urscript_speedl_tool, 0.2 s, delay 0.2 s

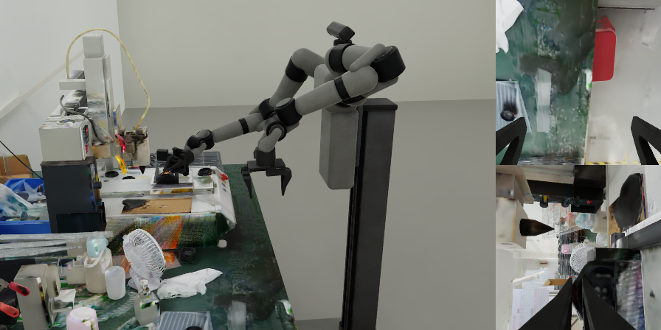R -291 696 1841, -51 13 -85, -2 99 16, 8. L 54 618 1459, 4 100 -1, 99 -4 13, 89. Camera 931, 0 34 94, 100 0 0

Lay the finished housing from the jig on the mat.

speedl(in_tool([0.003, -0.097, -0.009, -0.03, -0.01, 0.02]), a=5) # right
rq_move(255) # right
speedl(in_tool([0.000, 0.000, 0.000, 0.00, 0.00, 0.00]), a=5) # left
rq_move(2) # left
